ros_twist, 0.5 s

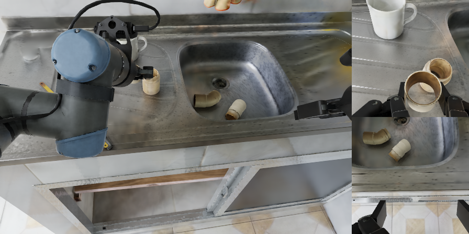R 371 -387 252, 48 2 -88, -1 -100 -3, 87. L 582 8 205, 64 -23 -73, -22 -97 11, 41. Camera 90 1 663, 59 -15 -79, -15 -99 7

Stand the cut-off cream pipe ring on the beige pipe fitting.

right_twist: {linear: {x: 0.000, y: 0.000, z: 0.000}, angular: {x: 0.00, y: 0.00, z: 0.00}}
right_gripper: {position: 0.088}
left_twist: {linear: {x: -0.020, y: -0.034, z: 0.007}, angular: {x: 0.15, y: -0.16, z: -0.14}}
left_gripper: {position: 0.001}
